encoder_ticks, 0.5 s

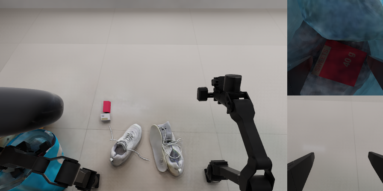R joints -1 71 74 -43 -1 -1, 358 -313 285, 77 0 -64, 0 -100 0, 86. L joints 75 81 60 -60 11 36, 103 558 113, 23 11 -97, 60 -79 6, 85. Camera -87 34 954, 54 -1 -84, -4 -100 -2
2041,2851,2889,1557,2041,2040,86,2896,2966,2730,1370,2178,2457,85

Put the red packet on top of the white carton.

2041,2851,2889,1557,2041,2040,86,2897,2966,2732,1366,2179,2461,72
